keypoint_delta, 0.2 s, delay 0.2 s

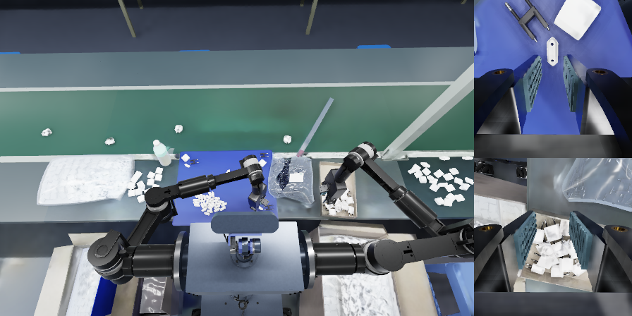R 391 1185 440, 0 100 0, -11 0 99, 33. L 91 1290 440, 7 100 4, -54 8 -84, 22. Camera 1325, -1 88 48, 100 1 0

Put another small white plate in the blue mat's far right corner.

R500500500500500496500500504 L434453519489500495501501498
